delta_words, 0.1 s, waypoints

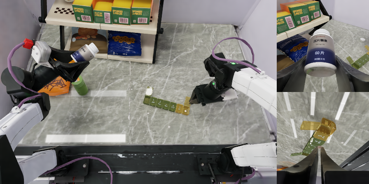R 239 666 292, -5 100 7, 18 8 -98, 7. L -186 484 372, 77 -16 62, 63 -1 -78, 50. Camera 755, 1 89 45, 100 -2 0

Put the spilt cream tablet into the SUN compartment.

R left 23 up 9 away 8 tipaway 5 ccw 19 tipright 1 close 5 L right 0 tipaway 0 close 42
